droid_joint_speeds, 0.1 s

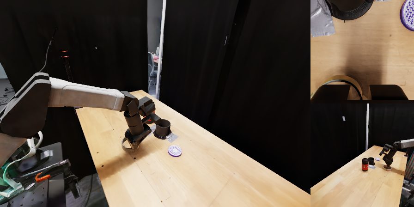R joints 7 136 114 -53 -1 0, 476 60 28, 25 4 -97, 12 -99 -1, 2. Camera 321 -329 480, 49 74 -47, 85 -53 5

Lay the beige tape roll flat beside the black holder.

[0.00, 0.00, -0.09, 0.10, 0.03, 0.00, 1.00]
